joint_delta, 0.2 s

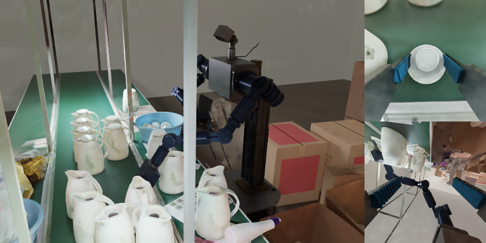R joints 131 -59 -17 113 -63 -17 86, 190 17 201, 17 96 -21, -97 12 -23, 92. L joints -129 -89 123 -50 -6 53 -28, 695 375 51, 56 -2 -83, -4 -100 0, 54. Camera 950 1741 926, -32 -88 -34, -94 34 0

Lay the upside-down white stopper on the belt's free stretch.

R544499455503451469381501 L501498500518499479503459
